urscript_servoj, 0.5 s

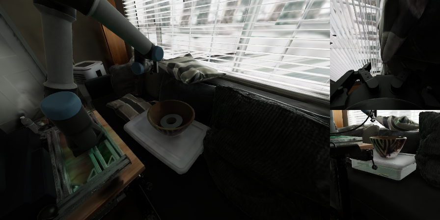R joints -181 -66 106 -28 64 -98, 671 234 626, 89 42 -19, -15 -12 -98, 85. Camera 40 -546 905, 53 59 -61, 72 -70 -6
servoj([-3.1513, -1.1520, 1.8534, -0.4920, 1.1253, -1.7083])
rq_move(1)

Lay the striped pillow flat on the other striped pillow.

servoj([-3.1340, -1.0943, 1.8198, -0.5720, 1.1405, -1.6893])
rq_move(31)
